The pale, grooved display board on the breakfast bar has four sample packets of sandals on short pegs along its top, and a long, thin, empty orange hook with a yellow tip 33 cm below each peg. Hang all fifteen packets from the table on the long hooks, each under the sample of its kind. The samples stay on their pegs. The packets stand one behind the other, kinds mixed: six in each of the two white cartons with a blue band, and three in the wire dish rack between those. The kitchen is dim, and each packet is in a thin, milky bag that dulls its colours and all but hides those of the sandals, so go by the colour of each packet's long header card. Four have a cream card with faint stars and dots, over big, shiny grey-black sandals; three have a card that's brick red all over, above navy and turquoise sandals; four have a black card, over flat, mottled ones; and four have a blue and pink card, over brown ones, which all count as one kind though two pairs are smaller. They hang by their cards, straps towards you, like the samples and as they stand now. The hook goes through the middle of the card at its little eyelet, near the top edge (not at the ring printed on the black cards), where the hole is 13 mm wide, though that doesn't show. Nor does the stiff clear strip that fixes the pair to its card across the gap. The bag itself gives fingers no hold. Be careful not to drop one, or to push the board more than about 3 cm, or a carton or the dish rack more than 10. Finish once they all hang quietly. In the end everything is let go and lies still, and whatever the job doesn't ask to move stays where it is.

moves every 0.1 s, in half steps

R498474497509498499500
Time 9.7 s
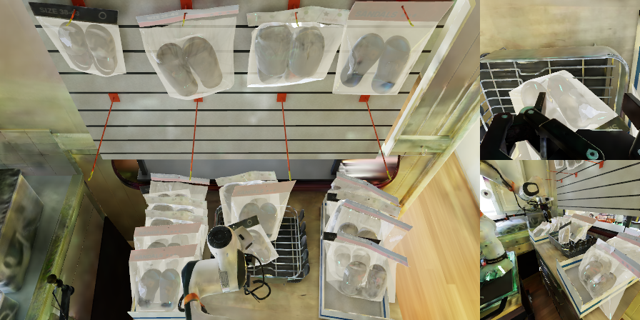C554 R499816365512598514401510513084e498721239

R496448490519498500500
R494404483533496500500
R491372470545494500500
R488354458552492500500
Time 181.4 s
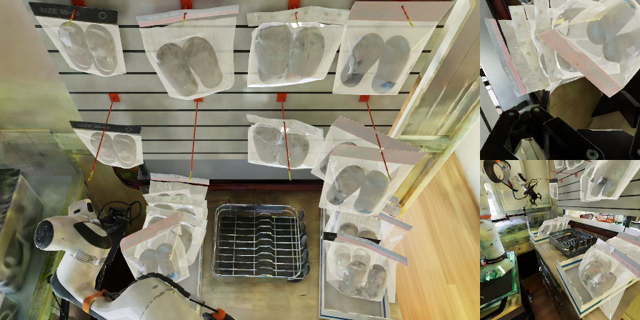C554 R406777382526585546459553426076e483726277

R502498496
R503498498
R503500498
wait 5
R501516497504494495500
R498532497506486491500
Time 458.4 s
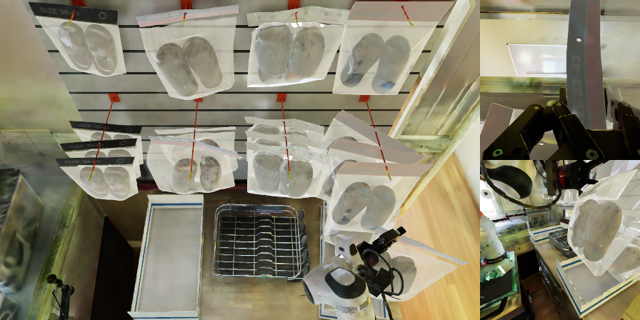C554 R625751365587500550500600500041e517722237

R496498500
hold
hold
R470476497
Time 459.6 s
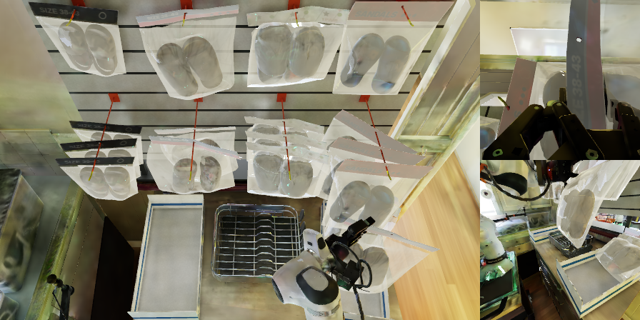C554 R598741369583501556499600499041e510725224

R433494487502500499490
R429492488
R418490490502500499490
R435492491
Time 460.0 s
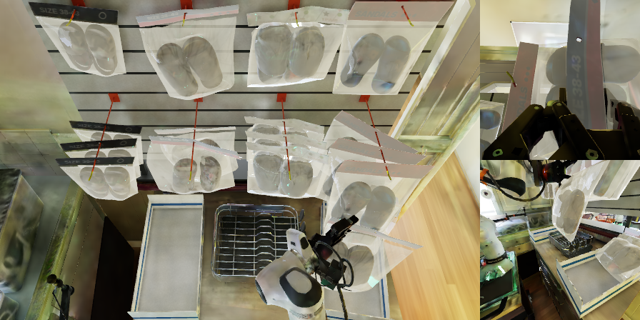C554 R586740369582501558499600499041e508727220

R434492489502500499490
R433490490502500499490
R421488490502500499490
R436490493
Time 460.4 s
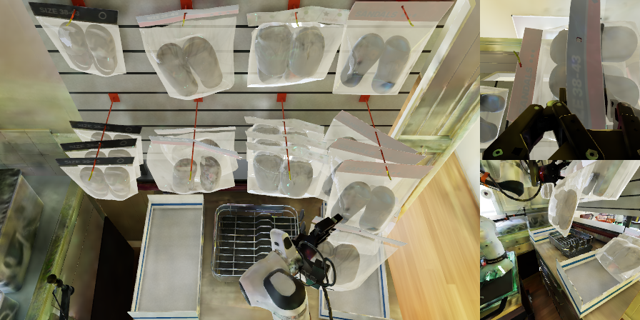C554 R575738370580501560500600499041e506728216

R434490492502500499490
R430492494503498501490
R418488497
R434490496
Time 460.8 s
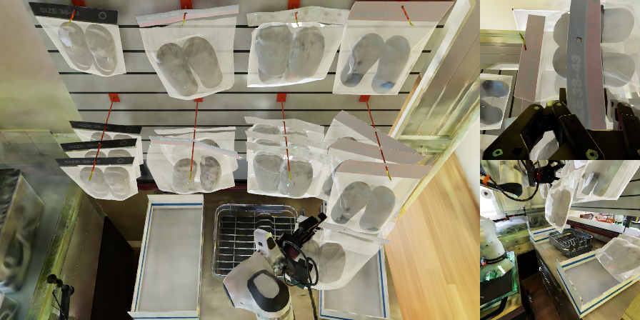C554 R563737370579501561500600499041e505730213

R431490496502498499490
R430490497
R418488497503498501490
R434490496
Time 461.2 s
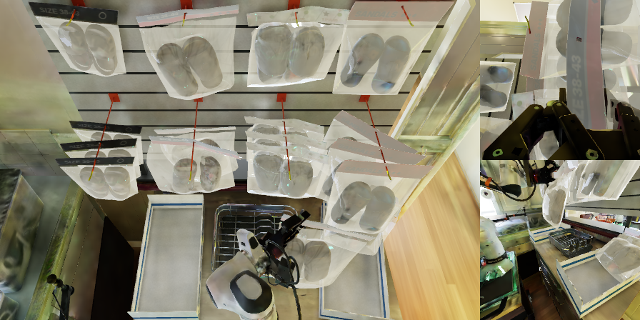C554 R551735371577501563500600499041e504731212

R432488497503498501490
R430488497
R421486498503498501490
R435488498
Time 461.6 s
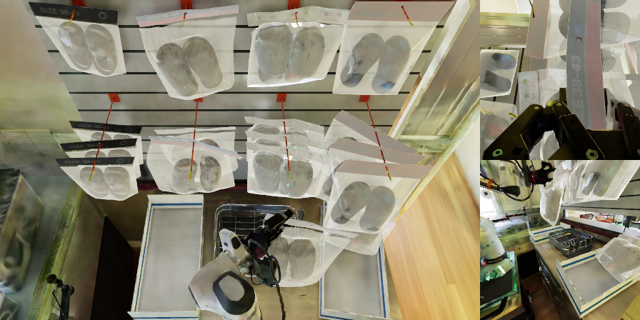C554 R539734371576500565500600499041e504731211

R435488498503498501490
R432486500
R420482500501498502490
R436482503
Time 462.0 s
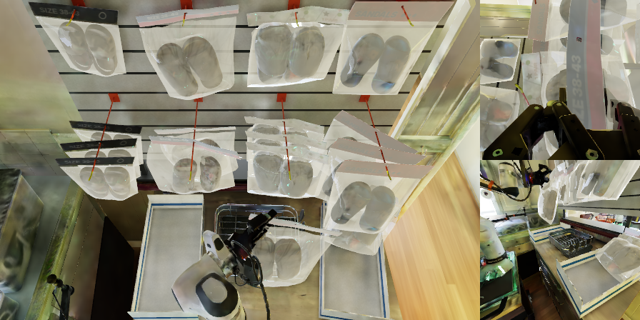C554 R527734371574500567500600499041e504731211

R432478505503498501490
R430478508
R418476511503498501490
R433480514
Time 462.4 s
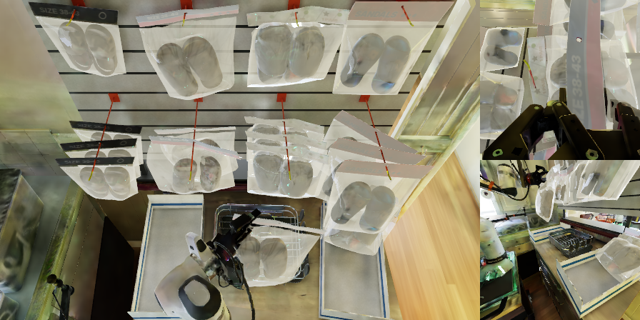C554 R515732371572499569501600500041e504731211

R432480516501498502490
R429480518499498503490
R417476519499496503490
R431478517
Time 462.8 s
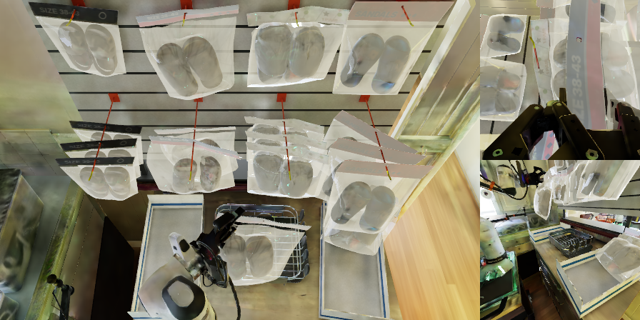C554 R504730371570500572501600499041e504730213

R429478518502496503490
R426478521502494503490
R416476520502494503490
R433478518
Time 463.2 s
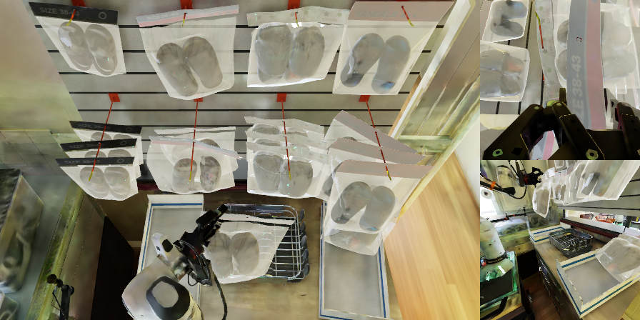C554 R492728372566499575501600500041e504728216

R429478518501494502490
R426476521501492502490
R414474521499490503490
R431476517500494504490
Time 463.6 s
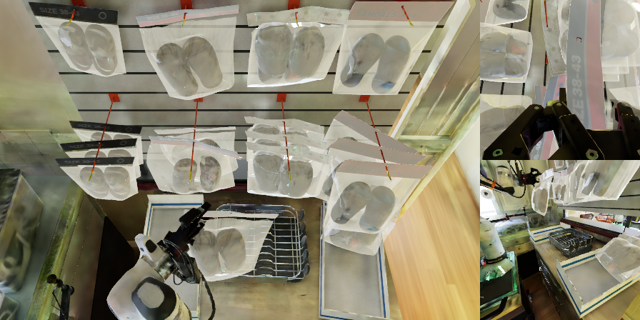C554 R480726373561499579502600500041e503727219

R429476518500494504490
R425476519500492504490
R417474521499490503490
R432476519499494503490
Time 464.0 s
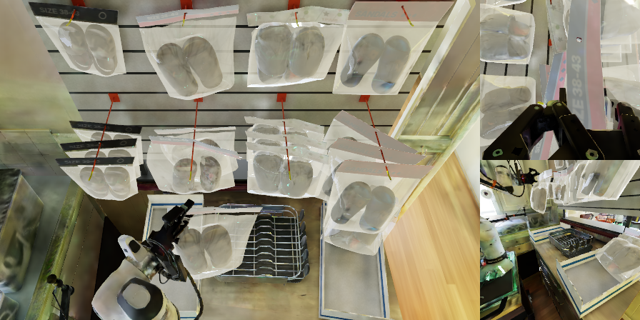C554 R469723374556499583501600500041e502725222

R439478519500494504490
R448480518500496504490
R452482518500496504490
R458484517
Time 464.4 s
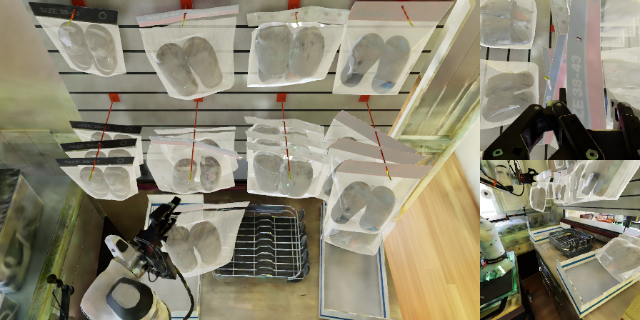C554 R460721375552500586501600500041e502724225

R466486517499498503490
R472486515
R478488514
R480488513502500503490
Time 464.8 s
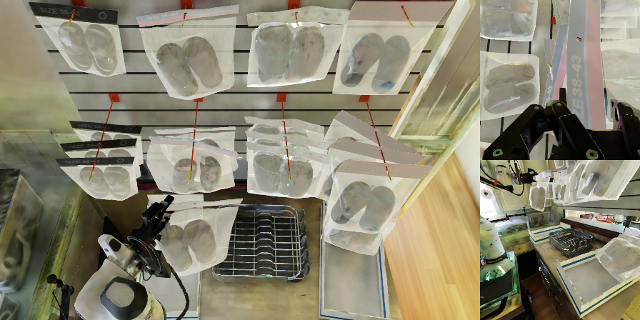C554 R456721376550500587502600499041e501724227

R480488513
R481488512
R486486511
R490488511
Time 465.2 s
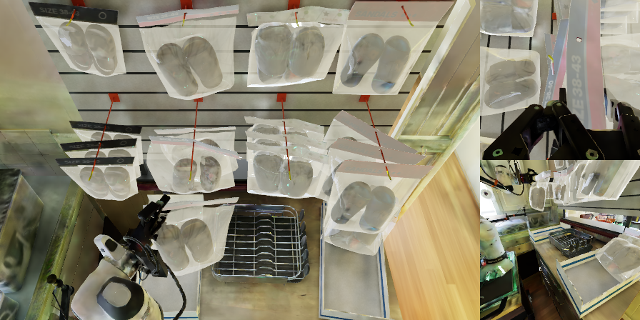C554 R453720376549500587502600500041e500723228

R495490510
R497490511
R499490510
R499490510
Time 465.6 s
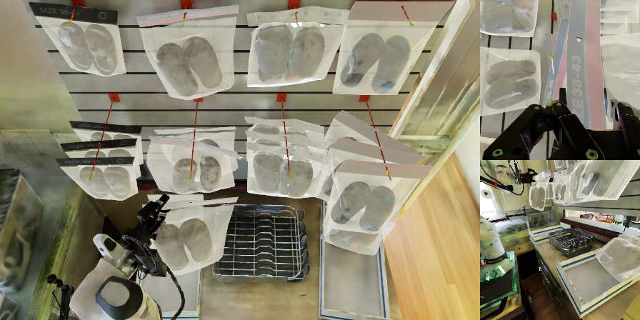C554 R453720376550500587501600500041e500723229

R499492510
R498496508
R501498506
R502498503
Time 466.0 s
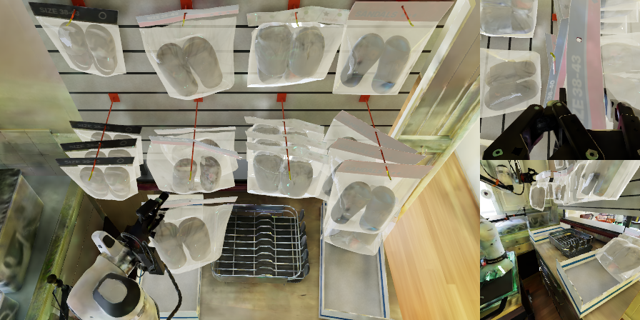C554 R453719378551500586500600499041e500722231

hold
hold
hold
hold
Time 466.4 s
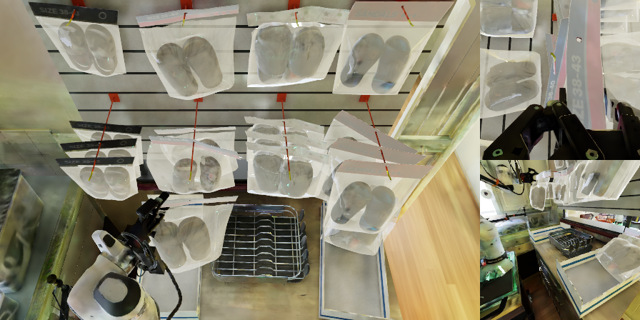C554 R453719378550500586500600500041e500722232

hold
hold
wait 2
R498486508
R496470517
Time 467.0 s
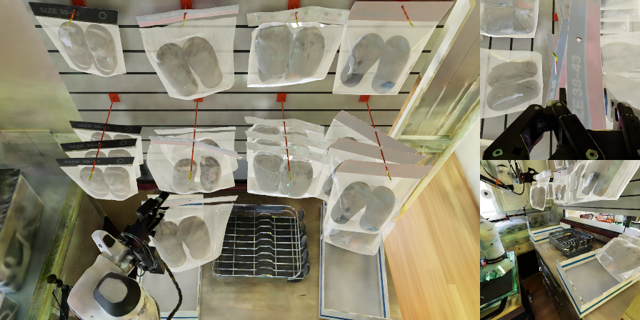C554 R453718378550499586500600501041e500722232

R493452530500498500490
R487438543
R488450545
R490466544495498496490
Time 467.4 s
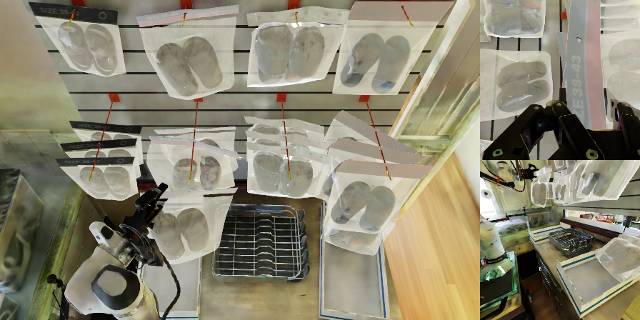C554 R453711381550499586498600503041e500722235

R494482539493498497490
R495488534495498496490
R494490525495498496490
R493490519494498494490
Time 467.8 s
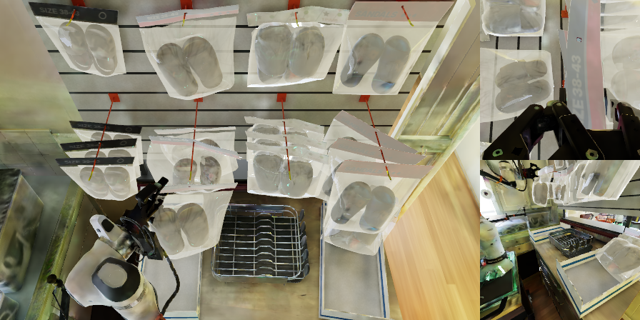C554 R453710384551499586498600502041e499721238

R494492513494498494490
R495492510495498496490
R495492510495498496490
R495494510495498496490
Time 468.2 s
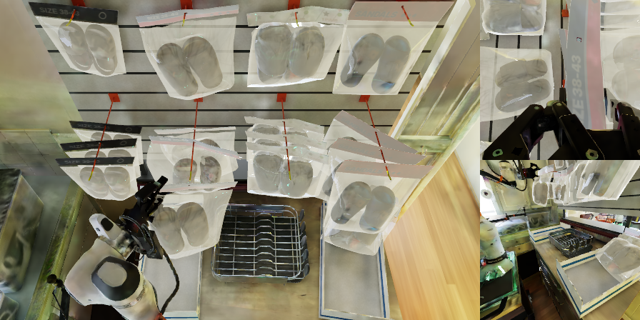C554 R452710385551499586498600502041e499721238

R496494509495498496490
R496498509
R496500505
R497504502
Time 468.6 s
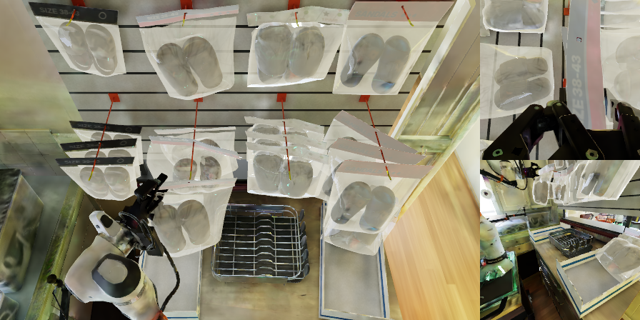C554 R452709386550499587500600500041e498721239

R496504498
R498504497
R500502496
R501502497
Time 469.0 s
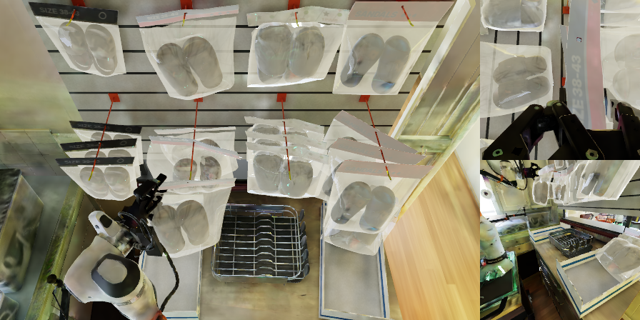C554 R452709386550500587500600500041e498721239

hold
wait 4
R504500502
R504500507
R506500513
